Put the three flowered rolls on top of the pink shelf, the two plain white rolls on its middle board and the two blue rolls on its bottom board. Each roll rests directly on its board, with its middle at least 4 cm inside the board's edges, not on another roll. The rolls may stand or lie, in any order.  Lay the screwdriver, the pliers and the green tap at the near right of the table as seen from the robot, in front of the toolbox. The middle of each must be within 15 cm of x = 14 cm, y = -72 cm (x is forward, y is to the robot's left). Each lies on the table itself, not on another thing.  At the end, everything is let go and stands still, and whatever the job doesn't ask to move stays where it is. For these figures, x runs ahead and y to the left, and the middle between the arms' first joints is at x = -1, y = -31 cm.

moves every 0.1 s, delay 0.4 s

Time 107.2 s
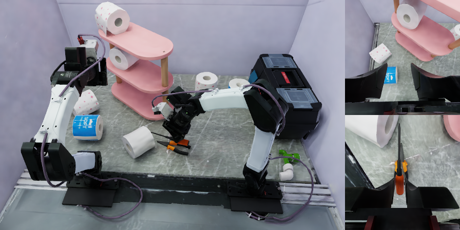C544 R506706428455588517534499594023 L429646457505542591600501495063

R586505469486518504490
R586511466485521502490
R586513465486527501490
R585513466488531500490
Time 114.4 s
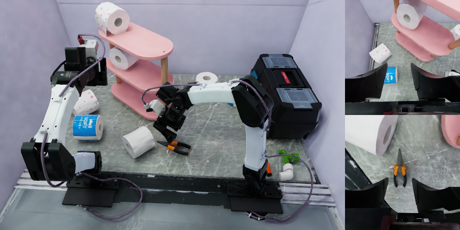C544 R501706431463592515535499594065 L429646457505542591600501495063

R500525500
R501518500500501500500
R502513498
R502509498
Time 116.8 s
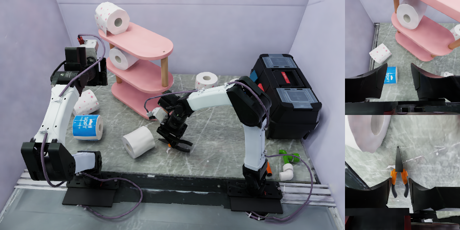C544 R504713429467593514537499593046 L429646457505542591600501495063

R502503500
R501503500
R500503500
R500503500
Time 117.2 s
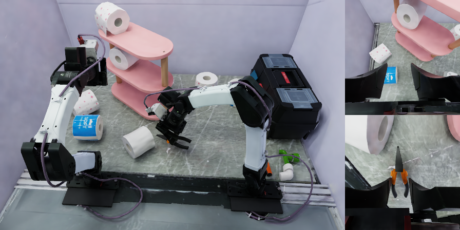C544 R502709430464592516537499593046 L429646457505542591600501495063

R500503500
R500503500
R500503500
R500503500
R510501498498504500490
R519499496497508500490
R544498490495515500490
R566495485493523500490
R584492480493530500490
R590492477492534500490
R593498474492537498490
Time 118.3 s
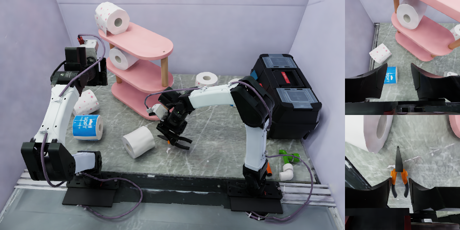C544 R504710429465593515539499592046 L429646457505542591600501495063

R595504472491539496490
R595507472492541496490
R594507472494543495490
R591508473497544495490
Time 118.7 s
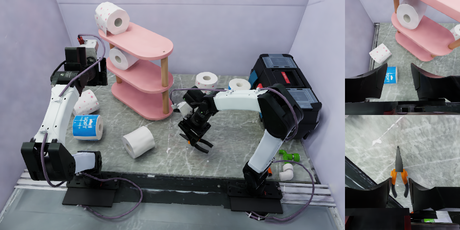C544 R529707426469593521562503578046 L429646457505542591600501495063

R586509474499544494490
R570512477501538495490
R557513481502532495490
R534520487501519496490
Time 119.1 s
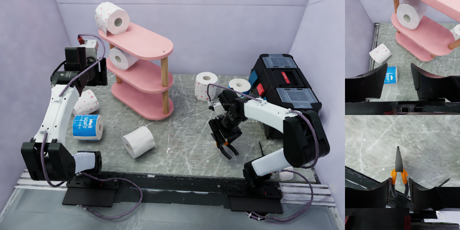C544 R557706421479593530589505545046 L429646457505542591600501495063

R520525492501511497490
R509531496499505498490
R505532499
R504527500500502499490
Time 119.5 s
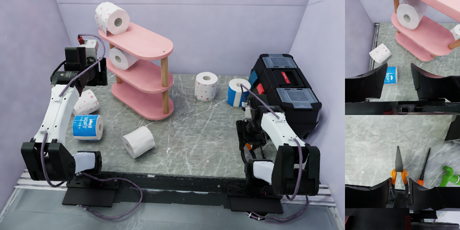C544 R579706417497591541600501504046 L429646457505542591600501495063

R504524500499502499490
R504517499
R503512497498501499490
R503508497498501499522
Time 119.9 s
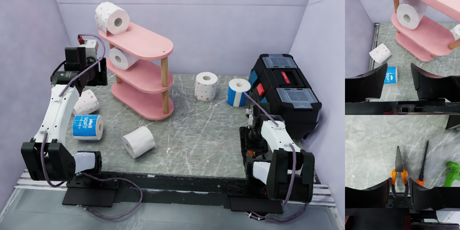C544 R581714414500591541600501499046 L429646457505542591600501495063

R503507497498501499522
R503507497498502499521
R503507496
R503507496498502499500
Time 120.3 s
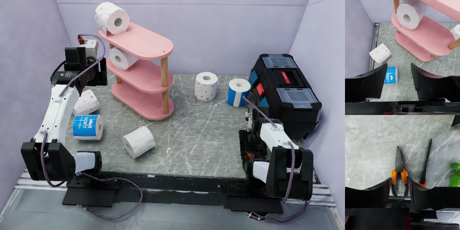C544 R581717414500591541600501498046 L429646457505542591600501495063

R503507496498502499500
R502507496498502499500
R502506496
R501503497
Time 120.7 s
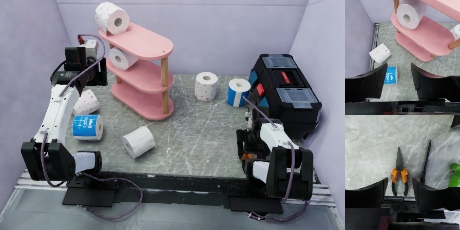C544 R581717415500591541600500499066 L429646457505542591600501495063

hold
hold
hold
hold
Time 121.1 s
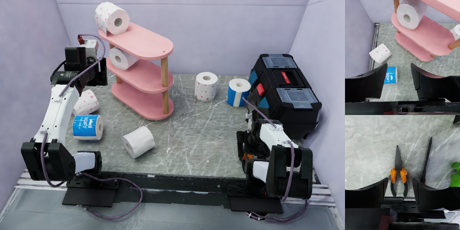C544 R582719414501592539600499498066 L429646457505542591600501495063

R499494495498500501500 L490500499500496500500
R498488490495500501500 L480500498500492500500
R498475491495500501500 L461500496500485500500
R497462496498500502500 L447500494500479500500
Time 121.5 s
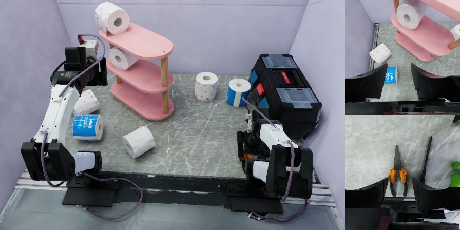C544 R582719414502592539600499497066 L429646457505542591600501495063

R492456511506499505500 L452500493500481500500
R486460519510499508500 L465500494500486500500
R466467530517496519500 L483500496500493500500
R448469541524493527500 L492500498500497500500
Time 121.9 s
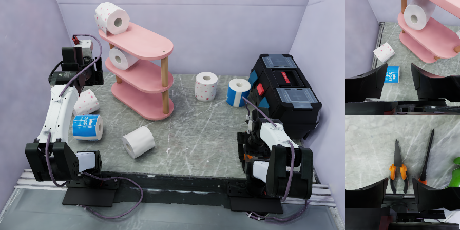C544 R582717411502594535600499497066 L422646457495542591600500505063

R425469550529487536506 L497500499
R409468554532482542506
R398473546526479545500
R394473540521478546500 L498500499
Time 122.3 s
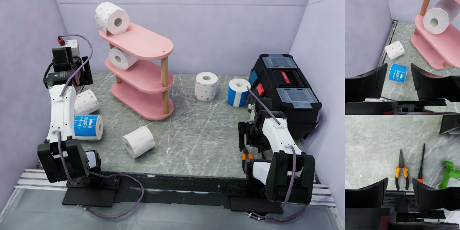C544 R579707417496589546600506496066 L411646455482542589598500520063

R392470533514478545500
R392466527510479545500
R393458522508480544500
R394451517507480545500
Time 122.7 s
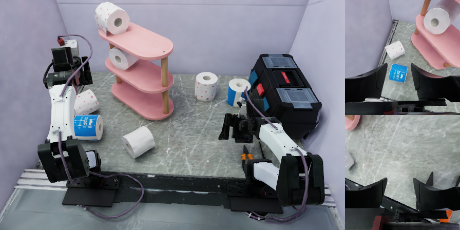C544 R556704429461569561591538516072 L410646455482542589598500520063

R397448512505480545500
R398444510504479545500
R408445510504480542500
R418449507505480538500
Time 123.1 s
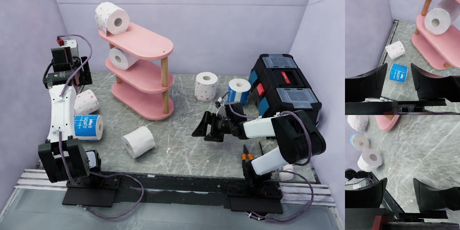C544 R526706434429551549568568529072 L410646455481542589598500521063

R441461503506484528500
R459474500505488519500
R476478497506492513500
R485480497506494509500
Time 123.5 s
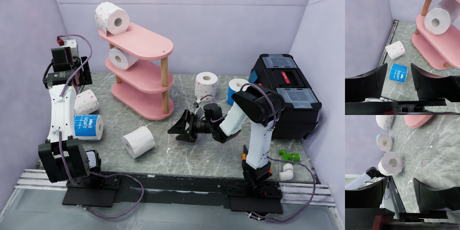C544 R499704436410527533538588530072 L410646455481542589598500521063

R490482497506495507500
R491483498506495505500
R491486498505495504500
R491487498505495504500
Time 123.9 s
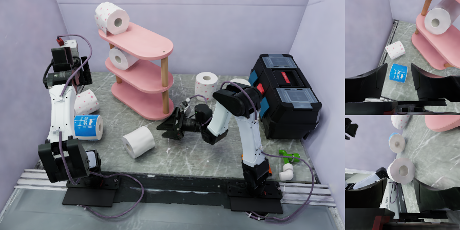C544 R488701437404513526521592532072 L410646455481542589598500521063

R493489498505496503500
R496493497503497502500
R498498498
hold
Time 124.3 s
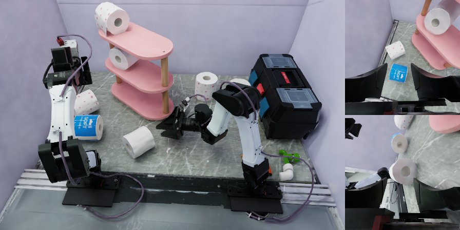C544 R487699437404510525518592534072 L410646455481542589598500521063

hold
hold
hold
hold
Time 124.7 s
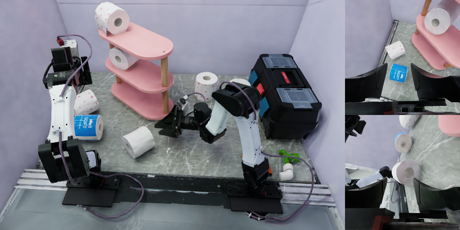C544 R485696436403507522515592537072 L410646455481542589598500521063

R496501497501499500500
R492501494501497501500
R486502492501496501500
R484503492501496501500
R483503493501496501500
R484502495501497501500
R485502497501497500500
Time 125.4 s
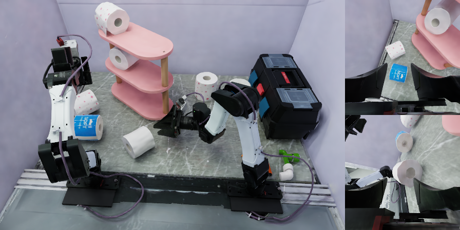C544 R484696435402506520513592538072 L410646455481542589598500521063

R485502497501497500500
R485503497
R486506497500497500500
R486509496499497499500
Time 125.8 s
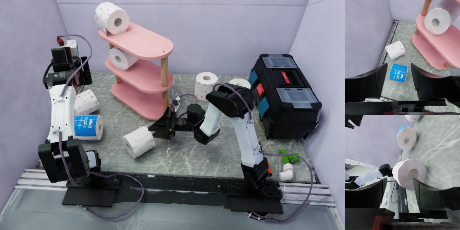C544 R478697432401505514510591540072 L410646455481542589598500521063

R486508498499497499500
R487505497
R488504497500498500500
R492505498
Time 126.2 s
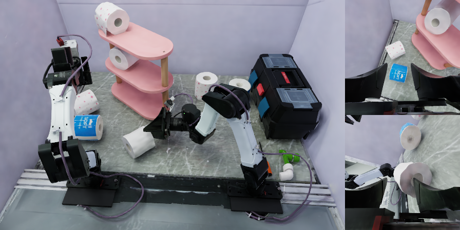C544 R473697431401503510507591542072 L410646455481542589598500521063

R496505499
R499503500
R500502500
R500502501
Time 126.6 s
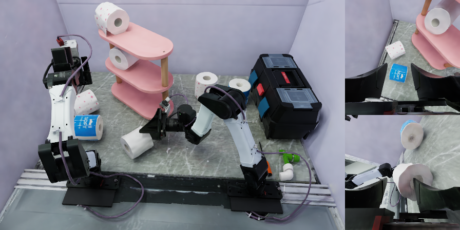C544 R469697430400502507505590542072 L410646455481542589598500521063

R500502501
R500502501
R500502501
R500502501
R500502501
R500502501
R500502501
R500502501
R501499500499500498460
R501496499498500498460
R502489498499500499460
R502481498500500500462
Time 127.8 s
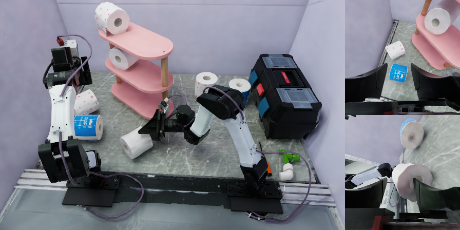C544 R468698429400502507505590542072 L410646455481542589598500521063

R502482498501500500466
R503485499501501500469
R503484499501501500471
R503479499500501499472
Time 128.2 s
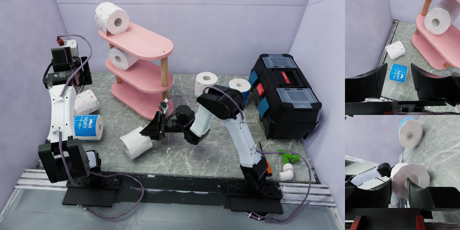C544 R468699429400504506506591540033 L410646455481542589598500521063

R503472499501501500473
R503466499503501502473
R503469499504500504490
R502474499505500504490
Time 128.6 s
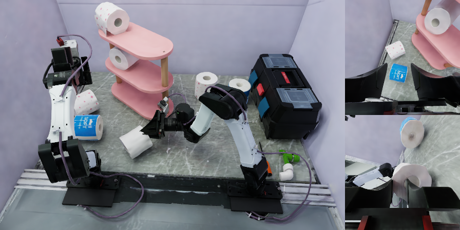C544 R468696429400505506507592540028 L410646455481542589598500521063

R502480499504500504490
R502481500504500504490
R502480500504500504490
R502480500504500504490
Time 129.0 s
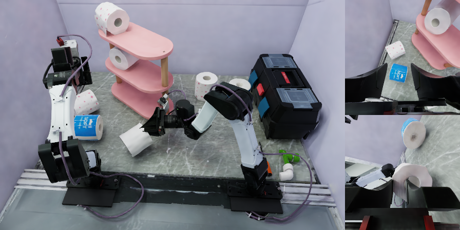C544 R468692429400507507509592538027 L410646455481542589598500521063

R502481500504500504490
R502485500503500503490
R502493500
hold
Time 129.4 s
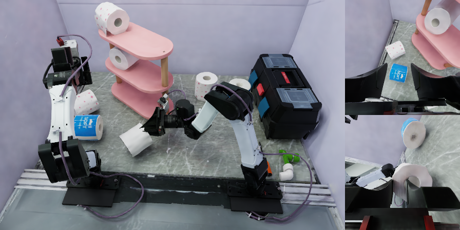C544 R468692429400507507509592539027 L410646455481542589598500521063

R501503499
R501503499
R501503499
R501502499
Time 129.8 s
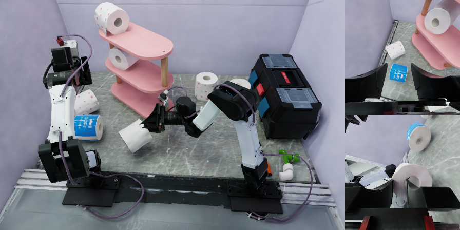C544 R468687429400503507506591542027 L410646455481542589598500521063

R500502499
hold
hold
hold
hold
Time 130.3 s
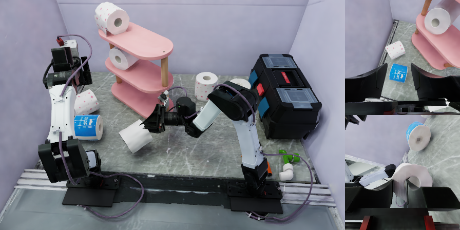C544 R469687429400504507506591541027 L410646455481542589598500521063

hold
R507498502498501500490
R514493504495501500490
R535483512493504501490
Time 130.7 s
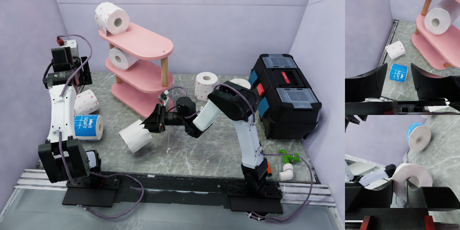C544 R469687429400503507506591542026 L410646455481542589598500521063

R552469522491507503490
R568459529491509504490
R574459529490509504490
R576467526489508503490
R577477523487507502490
R575481525486507502490
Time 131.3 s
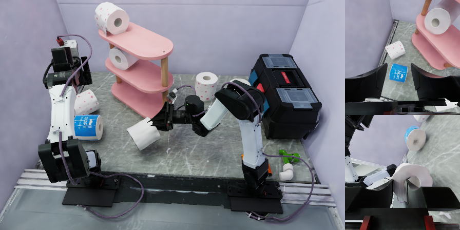C544 R479684433401503513508592537026 L410646455481542589598500521063

R574481528486507502490
R569477535488508502490
R565473542489508502490
R555466555492509503490
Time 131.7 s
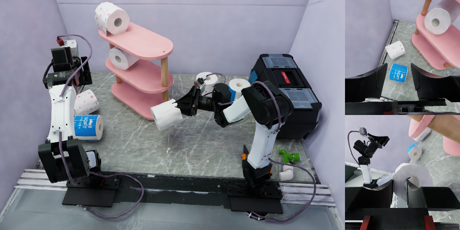C544 R504671445404497527507594535026 L410646455481542589598500521063

R550461565495510503490
R539466575494511504490
R532475583492512504490
R520480589492512506490
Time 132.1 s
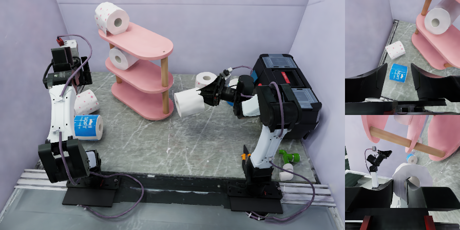C544 R528663458408496540509595529026 L410646455481542589598500521063

R513481594493514506490
R500483597495515508490
R489486598496516508490
R471491592497515510490
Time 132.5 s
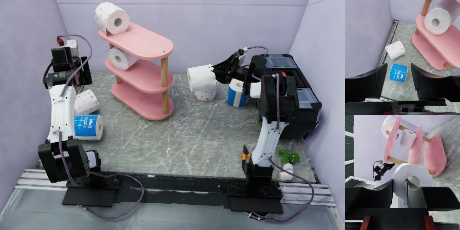C544 R540650479413492548510593534026 L410646455481542589598500521063

R455496586496514510490
R448500570496512511490
R447502558497510510490
R459503538497508508490
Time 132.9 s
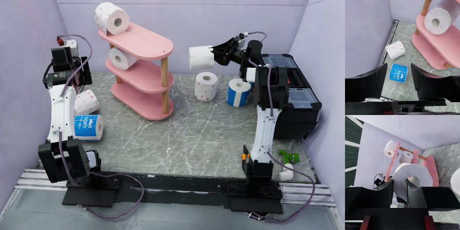C544 R540643507419485557510592537026 L410646455481542589598500521063

R471501525497506506490
R488500516496505504490
R497496513496505504490
R503495512497504503490
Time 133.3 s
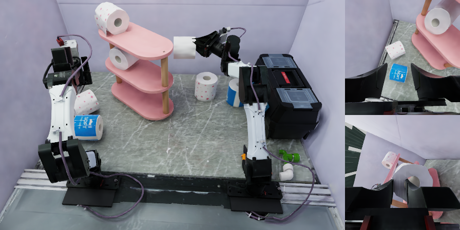C544 R522644525423478560505592540026 L410646455481542589598500521063

R503498511496504503490
R503498511496504503490
R503500510496503503490
R503500509497503502490
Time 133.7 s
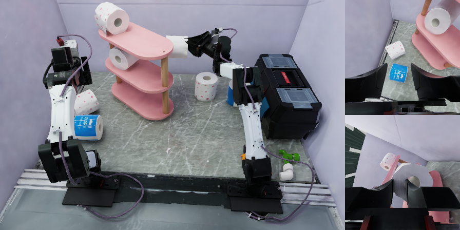C544 R515644527424477561503592540026 L410646455481542589598500521063

R502502506497502501490
R501502504
R500501501
hold
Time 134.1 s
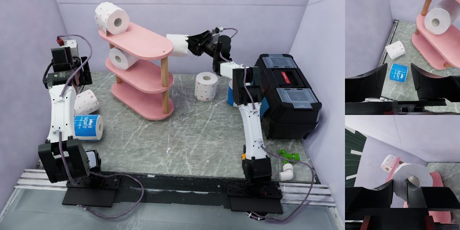C544 R515643529426476562503592539026 L410646455481542589598500521063

hold
hold
R495500495501497499490
R491501491502495499490
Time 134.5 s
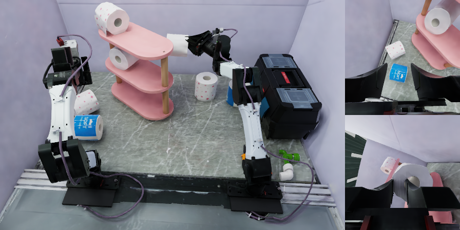C544 R516644530427477564502593536026 L410646455481542589598500521063

R487502488502494498490
R485503485502493498490
R481503482502492497490
R478503479502492497490
R477503477502492497490
R479503476501492497490
R481499475502493497490
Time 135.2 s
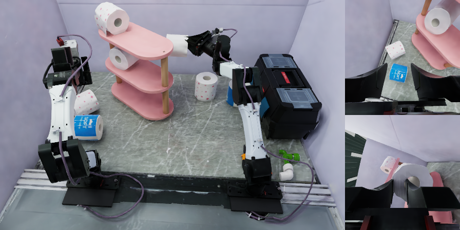C544 R515644530426478563502593536026 L410646455481542589598500521063

R482493474504493498490
R485488474505494498490
R487481475506494499490
R491477477507495499490
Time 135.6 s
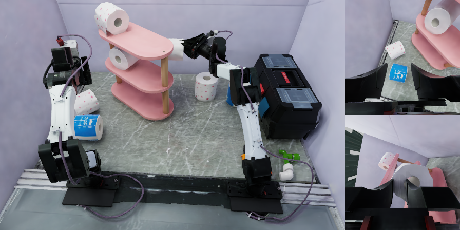C544 R509648527423480560502594533026 L410646455481542589598500521063

R494473479508496499490
R496473481508496499490
R497474481508497499490
R497476482508497499490
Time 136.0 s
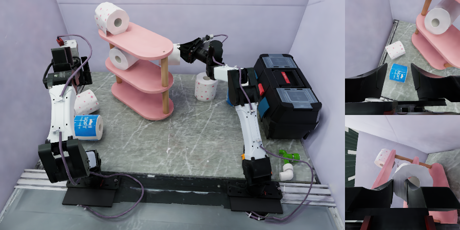C544 R506652524421483559502596529026 L410646455481542589598500521063

R497476482508497499490
R497476484508497500490
R497479488507497500490
R499489493504498500490
